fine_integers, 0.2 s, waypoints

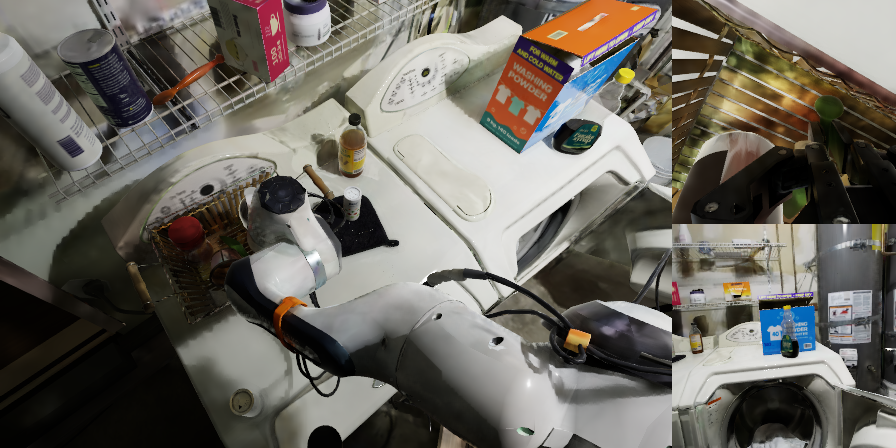R 766 -119 29, 27 -3 -96, 13 99 0, 8. Camera 508 154 782, 16 -48 -86, -95 -31 0
76610,-11882,2915,1934,28588,-198,820

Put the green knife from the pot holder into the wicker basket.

76621,-12027,3119,1922,28620,-116,0
